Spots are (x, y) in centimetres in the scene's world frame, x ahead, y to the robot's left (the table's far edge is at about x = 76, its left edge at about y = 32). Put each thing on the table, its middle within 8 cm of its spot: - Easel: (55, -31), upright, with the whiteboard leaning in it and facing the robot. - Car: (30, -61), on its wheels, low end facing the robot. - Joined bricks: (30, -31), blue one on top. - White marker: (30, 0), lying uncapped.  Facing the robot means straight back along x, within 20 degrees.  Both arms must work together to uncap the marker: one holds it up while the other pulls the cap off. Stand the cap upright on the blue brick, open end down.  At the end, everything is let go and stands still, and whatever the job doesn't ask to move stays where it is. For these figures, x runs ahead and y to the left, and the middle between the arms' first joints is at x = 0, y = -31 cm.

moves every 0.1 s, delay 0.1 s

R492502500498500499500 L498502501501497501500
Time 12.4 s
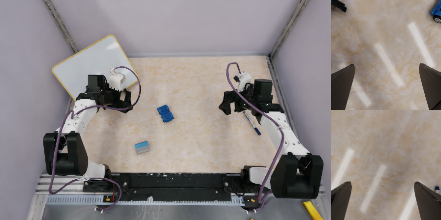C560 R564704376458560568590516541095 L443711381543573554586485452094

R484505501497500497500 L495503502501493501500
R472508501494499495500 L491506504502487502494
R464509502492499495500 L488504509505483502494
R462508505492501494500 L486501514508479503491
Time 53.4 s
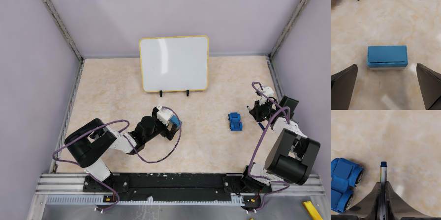C560 R596723376468555577593501537009 L501726363569532565569500427084

R471498491491511502492 L506480491496493496474
R463497488488516503492 L509470487495491495481
R462498485485520504492 L511463482493488493473
R465501484483524505492 L509464482491485493485
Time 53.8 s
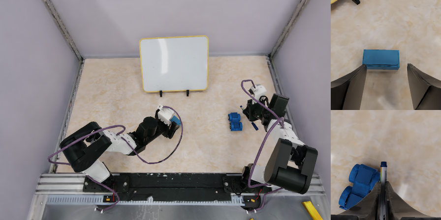C560 R583719375470558575594505534009 L505718360567529568572495431055

R468505482481527505492 L506472480488482494482
R469505482481528504492 L503479479486480495492
R471501484482529503492 L501482477485478495492
R472495488484529502492 L499482477486477495500
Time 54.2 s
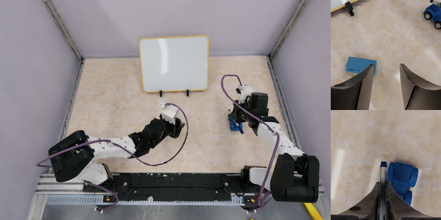C560 R568721369476570567597515519009 L511706353561528574579482441037

R473489492486530502492 L499482477486476495500
R473490492486530501492 L499482477486475494500
R473495490485530501492 L499484477485474494500
R472498488485529500492 L498487476485474494500
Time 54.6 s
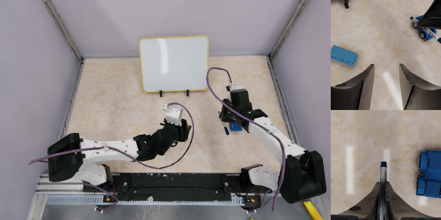C560 R554716366484578561598520499009 L517697345551532580585467459035

R472498488485529500492 L497494476485474496500
R474496489487528499492 L494502478486475498500
R486497493490523498492 L488509485490479502500
R490498494492521497492 L484511489493481503500
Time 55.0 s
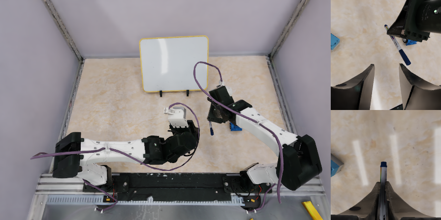C560 R542715363491586550595523479009 L523690337540538583586452480035

R493499494493519496492 L483511491495484504500
R490498495494517496492 L486508491496486503500
R491497497496514496492 L487506492497488503500
R498498499497512495492 L486506495499490504500
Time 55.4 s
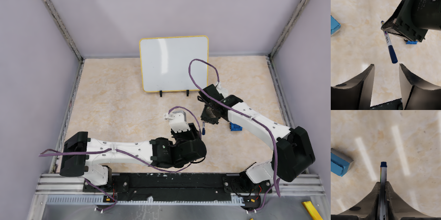C560 R536714360495590544591522466009 L524692334532543584586449494035

R500499500498510495492 L485506497500492505500
R500499500499509494492 L486505498501493506500
R499499500499508494492 L487504498501494506500
R499499500499508494492 L488503498501495505500
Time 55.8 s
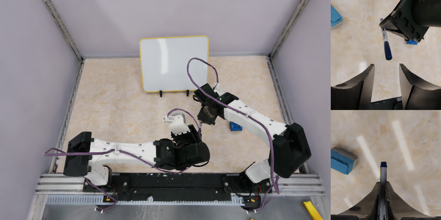C560 R534714359497591540589521460009 L524692333528545585585447499035

R499499501499508494492 L488504498501495506500
R500499502500507494492 L488504498501495506500
R503500502501506494492 L488503499502496506500
R506500503502505494492 L487503500503497507500
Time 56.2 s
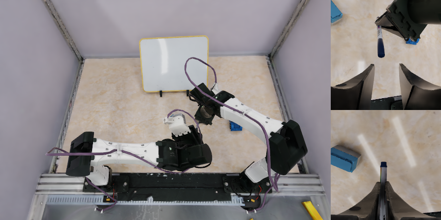C560 R531713358497592538587521456009 L524693332527546585584446503035

R507500503502504493492 L486502501503498507500
R507500504502503493492 L486502501503498507500
R507500504502503493492 L486502501503498508500
R507500504502502494492 L487502501503498507500
